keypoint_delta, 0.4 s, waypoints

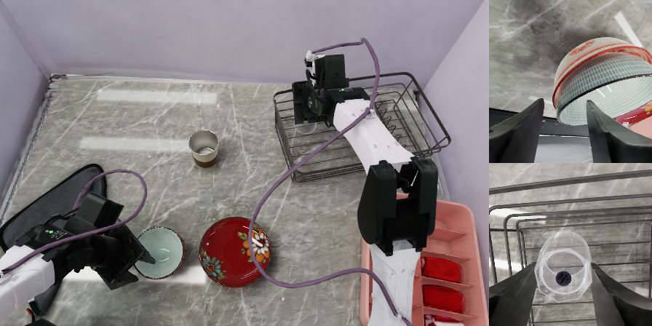R 181 735 568, -10 75 65, 99 0 15, 57. L -210 760 176, 21 96 20, 69 -29 66, 50. Camera 827, 2 87 49, 100 -2 0

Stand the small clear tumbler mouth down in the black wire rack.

R500510498540506499459506486 L499507499504499500498501494
